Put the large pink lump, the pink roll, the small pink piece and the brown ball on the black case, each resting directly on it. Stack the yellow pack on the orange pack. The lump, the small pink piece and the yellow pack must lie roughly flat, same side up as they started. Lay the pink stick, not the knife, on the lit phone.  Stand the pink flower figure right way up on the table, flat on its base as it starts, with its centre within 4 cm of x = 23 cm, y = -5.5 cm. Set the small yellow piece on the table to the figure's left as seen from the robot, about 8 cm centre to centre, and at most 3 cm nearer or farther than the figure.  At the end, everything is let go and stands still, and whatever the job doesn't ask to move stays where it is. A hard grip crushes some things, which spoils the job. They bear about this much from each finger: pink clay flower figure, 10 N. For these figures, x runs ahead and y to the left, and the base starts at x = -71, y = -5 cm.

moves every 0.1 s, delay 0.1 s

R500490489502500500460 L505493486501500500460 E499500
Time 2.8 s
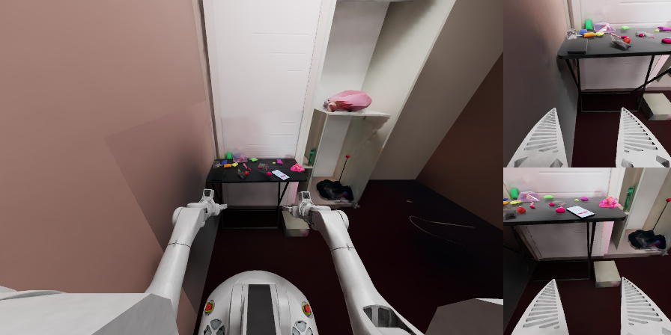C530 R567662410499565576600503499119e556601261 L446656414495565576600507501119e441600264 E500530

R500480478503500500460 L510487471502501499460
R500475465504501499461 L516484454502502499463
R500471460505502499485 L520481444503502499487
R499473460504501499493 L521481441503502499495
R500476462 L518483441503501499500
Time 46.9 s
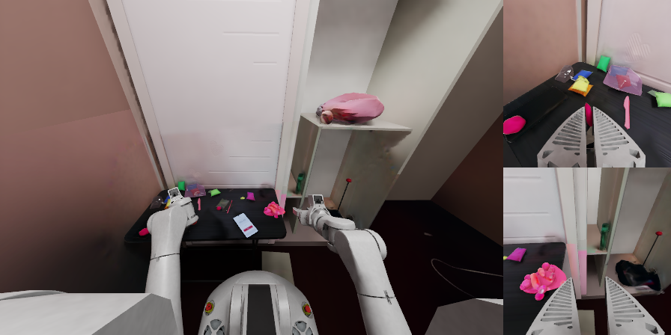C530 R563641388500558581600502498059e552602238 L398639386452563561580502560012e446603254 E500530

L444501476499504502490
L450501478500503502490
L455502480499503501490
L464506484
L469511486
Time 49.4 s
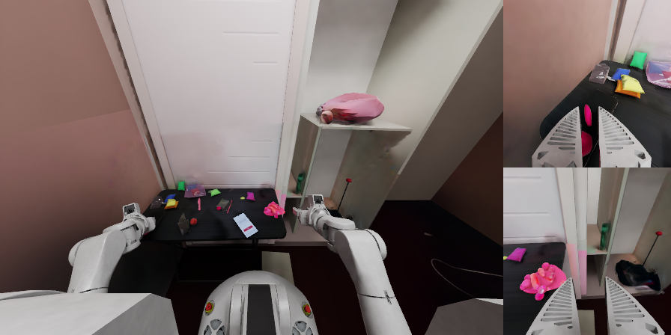C530 R563641388500558581600502498059e552602238 L367643373457563564584503554037e422598237 E500530

L554484513500519500500
L557494516499522501500
L550498515499522501500
L546500514500522501500
L544500514500522501500
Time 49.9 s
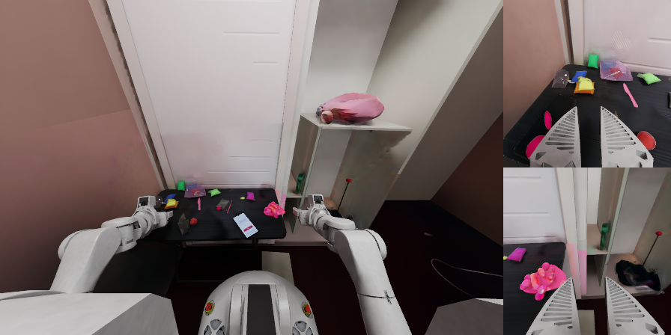C530 R563641388500558581600502498059e552602238 L392637381480563575597503523041e413592234 E500530

L543501513500522500500
L542500514500522500500
L543500514500522501500
L543498515500522501500
L544496519501521501500
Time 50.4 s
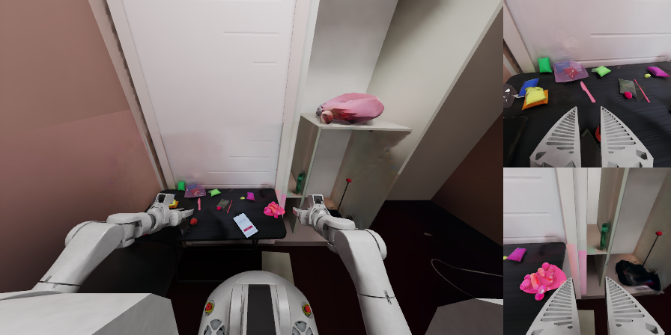C530 R563641388500558581600502498059e552602238 L417639388512563576598502483041e399582239 E500530

L546495521501521501500
L544496521501517501500
L538497521502513502500
L533498517502508501500
L526499515502503500500
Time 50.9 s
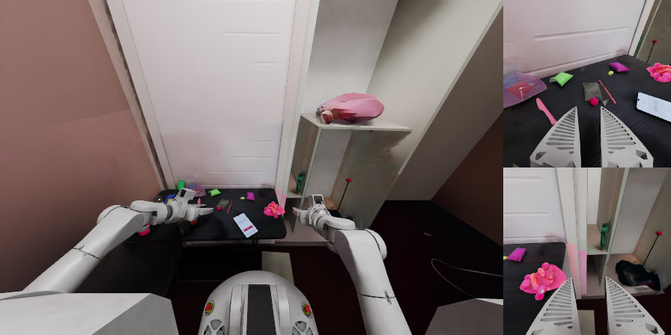C530 R563641388500558581600502498059e552602238 L442641396534564569588503453041e394576253 E500530

L514498510
L504496506
L499496504
L499497503
hold
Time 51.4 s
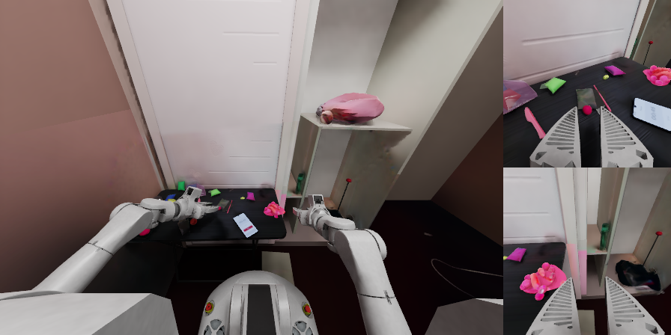C530 R563641388500558581600502498059e552602238 L447641399536563569588504452041e396578257 E500530

hold
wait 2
L501503502499500500495
L502507505499500500495
L503510509
L506511512
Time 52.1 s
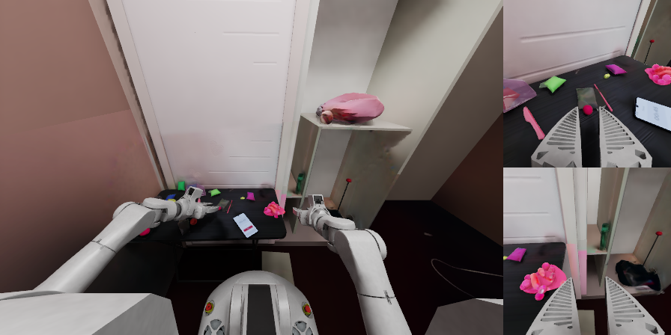C530 R563641388500558581600502498059e552602238 L447644401535564569588503452036e396578259 E500530

L506511513
L505511513
L505509510
L505506508
L503503505
